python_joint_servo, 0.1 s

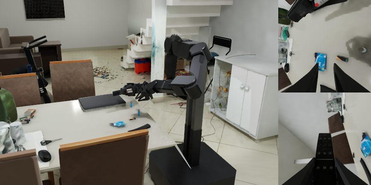R joints -6 -1 13 -96 -103 -11 17, 483 -29 170, 84 53 9, -4 22 -97, 35. L joints 57 -48 -91 116 17 5 -45, 420 105 153, 67 -39 -63, -73 -16 -67, 28. Camera 994 1682 813, -33 -88 -34, -94 35 0
right.servo_j([-0.107, -0.023, 0.229, -1.684, -1.805, -0.199, 0.295])
right.gripper.move(0.035)
left.servo_j([1.000, -0.831, -1.583, 2.021, 0.293, 0.079, -0.790])
left.gripper.move(0.028)

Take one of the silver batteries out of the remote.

right.servo_j([-0.108, -0.022, 0.227, -1.681, -1.803, -0.203, 0.292])
right.gripper.move(0.000)
left.servo_j([1.107, -0.830, -1.626, 2.001, 0.178, -0.098, -0.645])
